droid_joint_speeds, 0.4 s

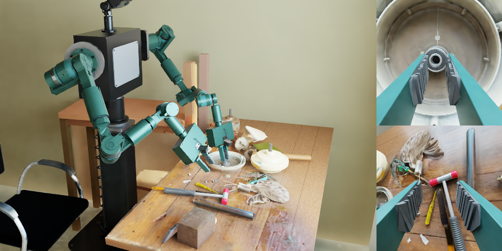R joints -62 59 58 -113 24 83 66, 501 -222 164, 56 24 -80, -8 -94 -33, 40. L joints 43 95 -42 -61 -23 85 -37, 478 131 44, 23 -9 -97, -38 -93 0, 20. Camera 943 -1675 890, -32 88 -34, 94 34 0

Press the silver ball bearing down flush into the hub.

[0.00, 0.00, 0.00, 0.00, 0.00, 0.00, 0.00, 0.50, 0.00, 0.00, 0.00, 0.00, 0.00, -0.01, 0.00, 0.80]
